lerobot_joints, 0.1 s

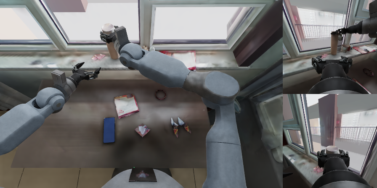R joints -146 -82 112 65 102 -7 27, 788 187 380, 84 49 -25, 50 -86 0, 77. L joints 138 11 -95 -110 -92 8 -11, 622 276 283, 87 -32 -38, -35 -94 0, 103. Camera 150 0 906, 43 1 -91, 0 -100 -1
{"right_j1.pos": -145.9, "right_j2.pos": -82.5, "right_j3.pos": 112.1, "right_j4.pos": 64.8, "right_j5.pos": 102.0, "right_j6.pos": -6.8, "right_j7.pos": 27.3, "right_grip.pos": 75, "left_j1.pos": 137.5, "left_j2.pos": 11.4, "left_j3.pos": -95.3, "left_j4.pos": -109.9, "left_j5.pos": -91.9, "left_j6.pos": 8.0, "left_j7.pos": -11.0, "left_grip.pos": 100}

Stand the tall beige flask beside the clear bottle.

{"right_j1.pos": -145.6, "right_j2.pos": -80.4, "right_j3.pos": 112.3, "right_j4.pos": 68.7, "right_j5.pos": 102.1, "right_j6.pos": -6.8, "right_j7.pos": 29.1, "right_grip.pos": 76, "left_j1.pos": 137.5, "left_j2.pos": 11.4, "left_j3.pos": -95.3, "left_j4.pos": -109.9, "left_j5.pos": -91.9, "left_j6.pos": 8.0, "left_j7.pos": -11.0, "left_grip.pos": 100}
